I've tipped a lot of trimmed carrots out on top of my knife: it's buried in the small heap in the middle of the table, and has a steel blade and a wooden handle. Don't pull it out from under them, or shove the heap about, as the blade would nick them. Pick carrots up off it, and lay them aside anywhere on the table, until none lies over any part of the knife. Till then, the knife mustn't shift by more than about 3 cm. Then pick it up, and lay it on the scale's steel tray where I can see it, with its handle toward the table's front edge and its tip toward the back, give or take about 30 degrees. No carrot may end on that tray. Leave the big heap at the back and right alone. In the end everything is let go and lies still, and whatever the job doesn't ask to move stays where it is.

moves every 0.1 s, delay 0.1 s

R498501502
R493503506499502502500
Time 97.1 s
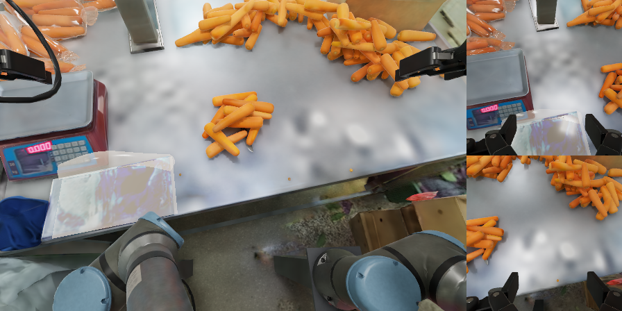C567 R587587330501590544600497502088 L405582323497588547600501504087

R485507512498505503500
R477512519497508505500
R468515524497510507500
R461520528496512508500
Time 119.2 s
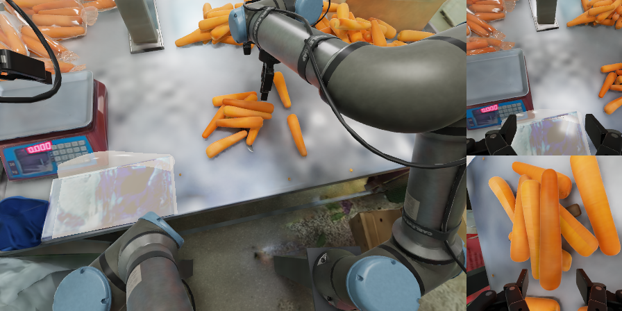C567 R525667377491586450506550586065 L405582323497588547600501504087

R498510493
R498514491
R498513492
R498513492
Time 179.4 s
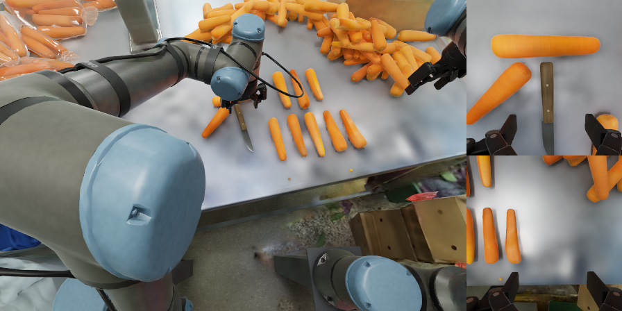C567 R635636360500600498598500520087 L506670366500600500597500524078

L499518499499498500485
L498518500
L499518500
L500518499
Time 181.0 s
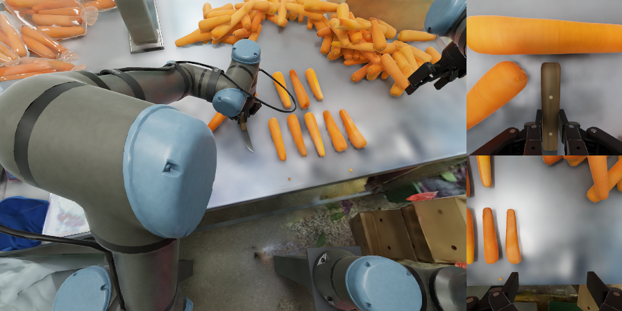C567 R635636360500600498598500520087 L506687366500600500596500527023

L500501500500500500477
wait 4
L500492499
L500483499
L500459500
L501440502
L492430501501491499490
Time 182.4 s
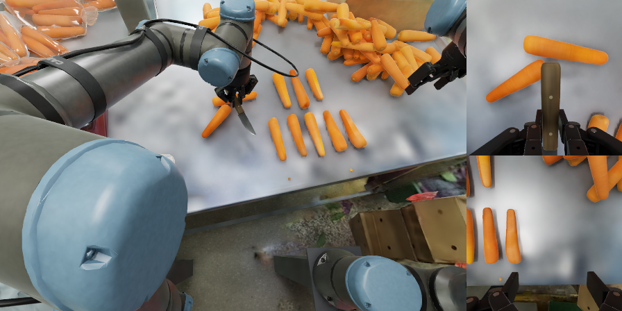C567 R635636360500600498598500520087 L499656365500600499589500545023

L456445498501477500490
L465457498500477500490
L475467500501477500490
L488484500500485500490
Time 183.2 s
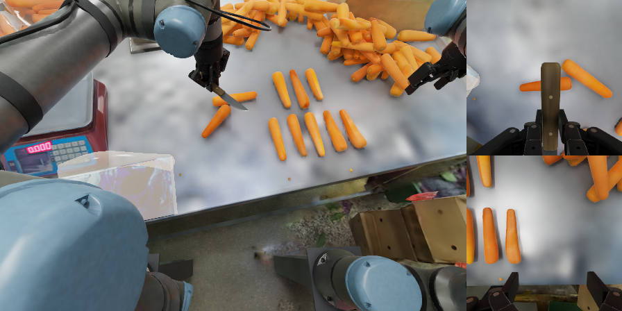C567 R635636360500600498598500520087 L483637365500600500566500575023

L500498500
L499498500
hold
hold
hold
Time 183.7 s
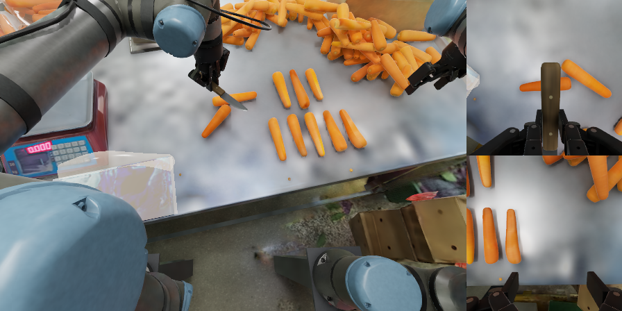C567 R635636360500600498598500520087 L483636365500600500566500575023

hold
L496500502500498500490
L484502507500492500490
L466504514500483500490
L446507521500474500490
L429510524500467500490
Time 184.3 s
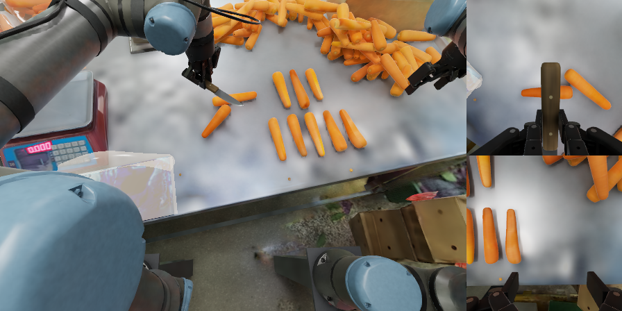C567 R635636360500600498598500520087 L475637368500600500555500583023

L414512524499460500490
L401513521499455500490
L391514516500451500490
L382514510500448500490
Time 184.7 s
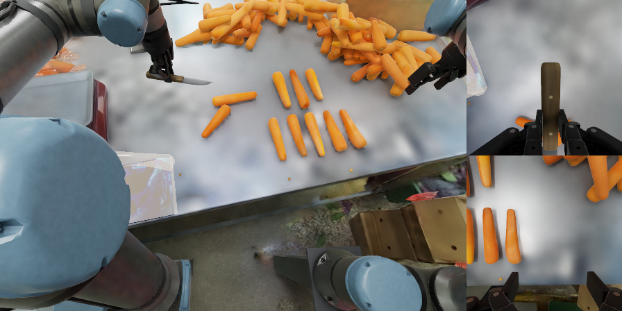C567 R635636360500600498598500520087 L443640377500600500508500600023

L378515500500446500490
L378515491500445500490
L380515482500446500490
L386515475500448499490
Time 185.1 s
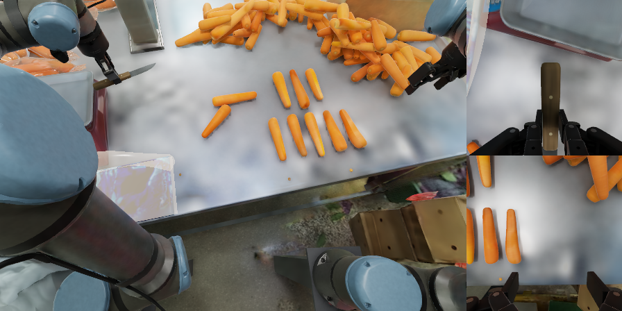C567 R635636360500600498598500520087 L400645377499600500444499583023

L394514469500452499490
L407513465500456499490
L421512465500462500490
L436510468500468500490
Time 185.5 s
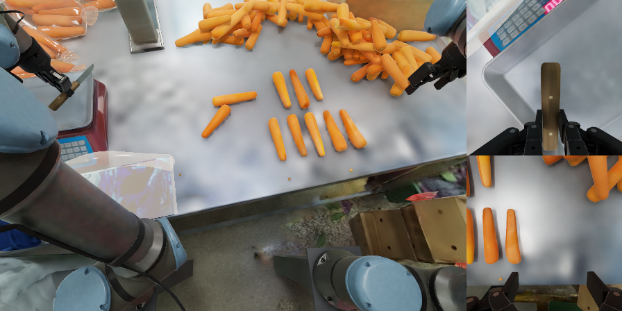C567 R635636360500600498598500520087 L362649367500600500407500537023

L452508475500476500490
L471505483499485499490
L488504493500494499490
L497502499
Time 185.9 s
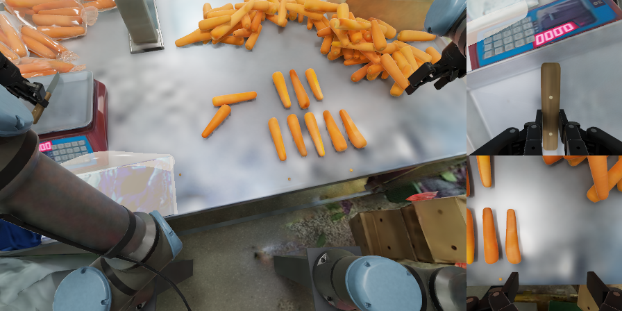C567 R635636360500600498598500520087 L346651358500600500400500510023

hold
hold
hold
L500507500
L500513500
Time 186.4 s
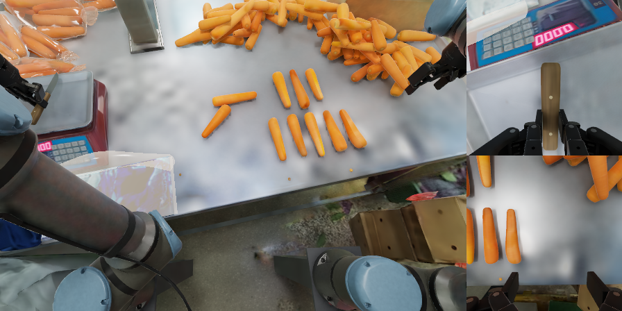C567 R635636360500600498598500520087 L345652358500600500400500509023

L500518500499499500490
L500518500
L501515500
L502510500500500500527
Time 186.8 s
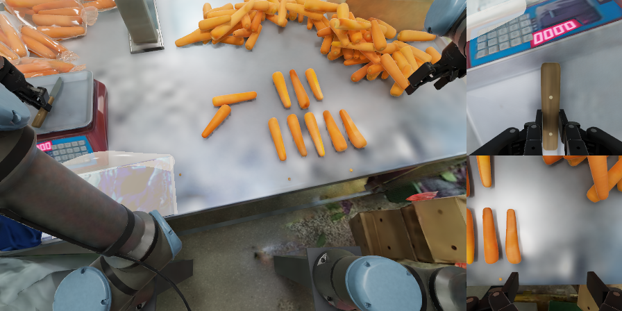C567 R635636360500600498598500520087 L345657358500600500400500508023

L502505501500500500527
L501501500500500500527
L501497501500500500519
L501478500500500500506
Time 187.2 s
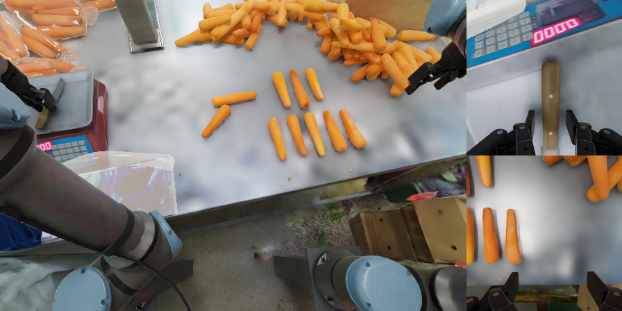C567 R635636360500600498598500520087 L345658358500600500400500508046

L500459501
L498440500500500500538
L495435500500500500538
L492431498500500500537
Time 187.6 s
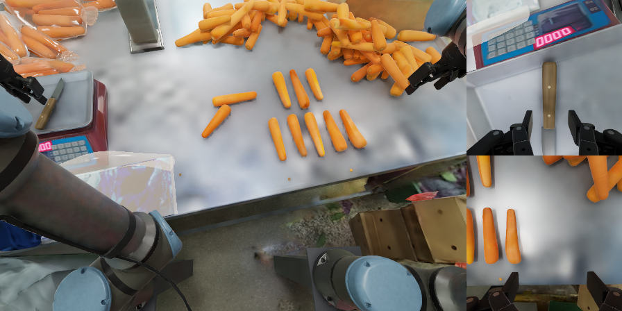C567 R635636360500600498598500520087 L345644358500600499400500508056

L489432497500500500524
L488434497500500500511
L488436497
L493459499
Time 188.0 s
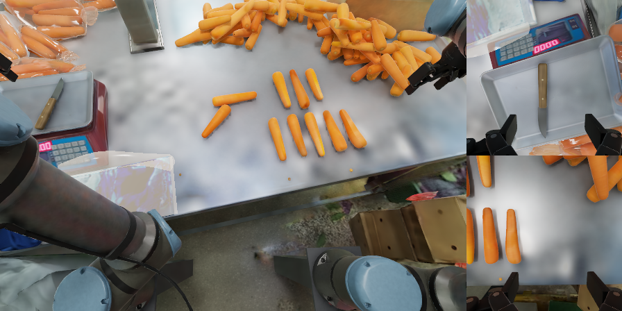C567 R635636360500600498598500520087 L341620358501600499400501508087

L497481499
hold
hold
hold
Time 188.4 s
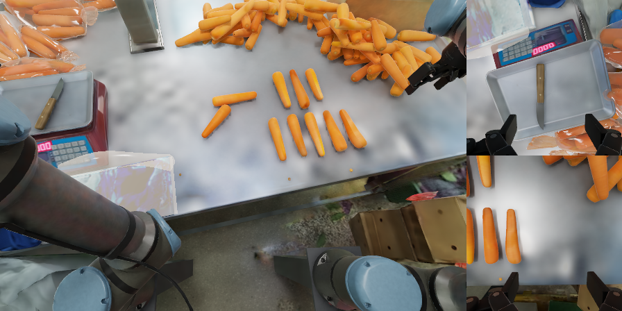C567 R635636360500600498598500520087 L340613357501600499400501508087

hold
hold
hold
hold
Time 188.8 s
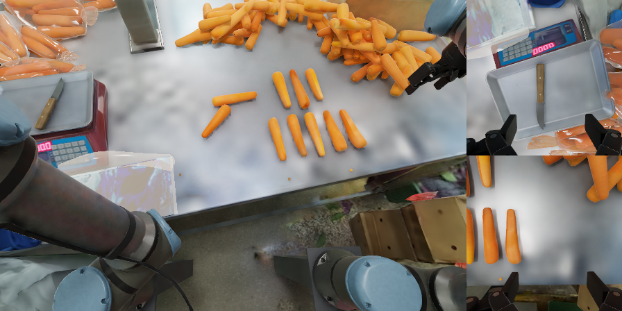C567 R635636360500600498598500520087 L340613357500600499400500508087

hold
hold
hold
hold
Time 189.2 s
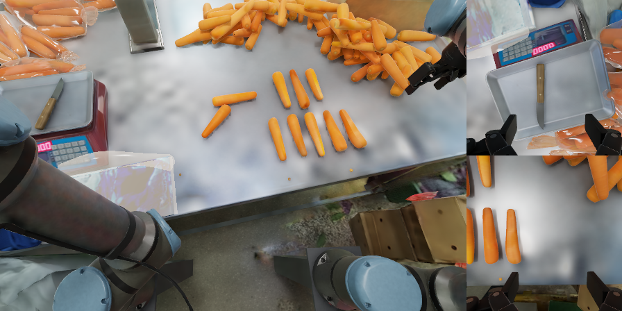C567 R635636360500600498598500520087 L340613357500600499400500508087

hold
hold
hold
hold
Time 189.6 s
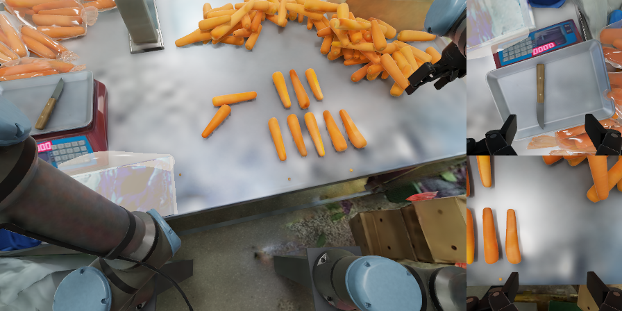C567 R635636360500600498598500520087 L340613357500600499400500508087

done
